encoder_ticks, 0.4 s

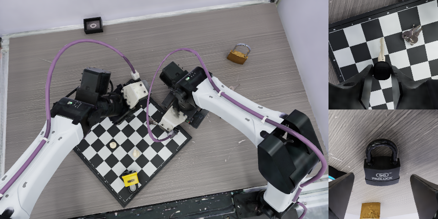R joints 31 118 88 -59 4 -103, 362 -134 38, 4 -5 -100, 71 71 -1, 86. L joints -26 103 74 -33 25 39, 350 80 90, 20 -56 -80, -94 -33 -1, 26. Camera 152 0 755, 26 -4 -96, -16 -99 0
2406,3396,3051,1374,2092,873,86,1750,3225,2893,1678,2329,2488,26

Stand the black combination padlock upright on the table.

2406,3404,3010,1425,2092,875,87,1750,3225,2893,1678,2329,2489,0
